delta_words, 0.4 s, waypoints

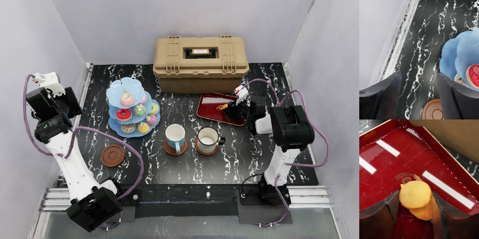R 215 913 608, -58 34 74, 79 1 61, 43. L -427 662 458, -27 48 84, 95 -1 31, 49. Camera 947, -2 86 51, 100 3 0

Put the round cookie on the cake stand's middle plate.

R close 16 L right 0 tipaway 0 open 1
